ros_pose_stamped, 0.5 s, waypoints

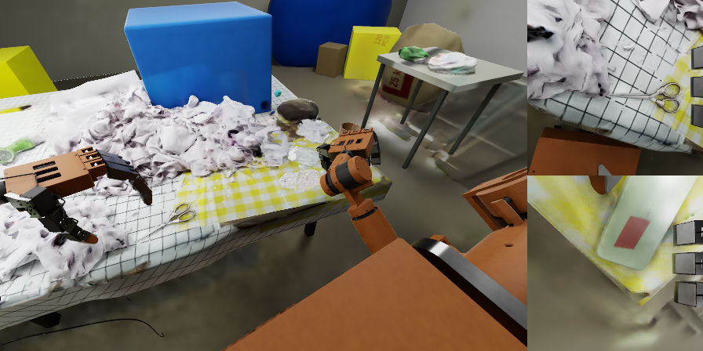R 481 -599 28, -31 2 -95, 33 94 -9, 84, tips -131 -41 141, -187 -136 128, -166 -167 125, -139 -192 113. L 552 162 159, -23 19 -96, 85 -45 -29, 110, tips -133 42 141, -203 167 114, -178 197 110, -148 221 102. Base. Head -29 43. Camera 74 -27 611, 64 -35 -68, -49 -87 -2
right_pose: {position: {x: 0.4812, y: -0.5993, z: 0.0277}, orientation: {x: -0.174, y: -0.972, z: 0.018, w: 0.158}}
right_gripper: {position: 0.0843}
right_thumb: {thumb_x: -0.1310, thumb_y: -0.0413, thumb_z: 0.1405}
right_index: {index_x: -0.1874, index_y: -0.1362, index_z: 0.1281}
right_middle: {middle_x: -0.1658, middle_y: -0.1675, middle_z: 0.1251}
right_ring: {ring_x: -0.1394, ring_y: -0.1924, ring_z: 0.1126}
left_pose: {position: {x: 0.5524, y: 0.1623, z: 0.1591}, orientation: {x: -0.849, y: -0.507, z: 0.049, w: 0.140}}
left_gripper: {position: 0.1096}
left_thumb: {thumb_x: -0.1327, thumb_y: 0.0416, thumb_z: 0.1411}
left_index: {index_x: -0.2028, index_y: 0.1669, index_z: 0.1139}
left_middle: {middle_x: -0.1778, middle_y: 0.1965, middle_z: 0.1105}
left_ring: {ring_x: -0.1484, ring_y: 0.2209, ring_z: 0.1022}
base: {forward: 0.0000, left: 0.0000, turn_left: 0.000}
head: {pan: -0.507, tilt: 0.750}

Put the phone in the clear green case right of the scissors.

right_pose: {position: {x: 0.4806, y: -0.6003, z: 0.0262}, orientation: {x: -0.180, y: -0.970, z: 0.021, w: 0.162}}
right_gripper: {position: 0.0837}
right_thumb: {thumb_x: -0.1308, thumb_y: -0.0418, thumb_z: 0.1402}
right_index: {index_x: -0.1868, index_y: -0.1358, index_z: 0.1283}
right_middle: {middle_x: -0.1653, middle_y: -0.1671, middle_z: 0.1253}
right_ring: {ring_x: -0.1391, ring_y: -0.1921, ring_z: 0.1127}
left_pose: {position: {x: 0.5618, y: 0.2411, z: 0.1899}, orientation: {x: -0.779, y: -0.604, z: 0.079, w: 0.147}}
left_gripper: {position: 0.1093}
left_thumb: {thumb_x: -0.1324, thumb_y: 0.0414, thumb_z: 0.1413}
left_index: {index_x: -0.2033, index_y: 0.1673, index_z: 0.1135}
left_middle: {middle_x: -0.1780, middle_y: 0.1967, middle_z: 0.1100}
left_ring: {ring_x: -0.1480, ring_y: 0.2206, ring_z: 0.1027}
base: {forward: 0.0000, left: 0.0000, turn_left: 0.003}
head: {pan: -0.505, tilt: 0.749}
